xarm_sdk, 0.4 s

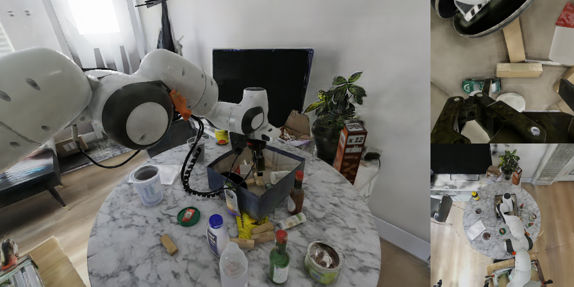R 790 -80 78, 7 -2 -100, 77 64 4, 88. Camera 158 -406 587, 66 58 -47, 62 -78 -8
arm.set_servo_cartesian([789.6, -79.7, 77.8, 177.6, 3.3, 129.6])
arm.set_gripper_position(850)

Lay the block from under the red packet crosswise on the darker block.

arm.set_servo_cartesian([794.0, -79.2, 54.5, 177.5, 3.1, 129.5])
arm.set_gripper_position(848)
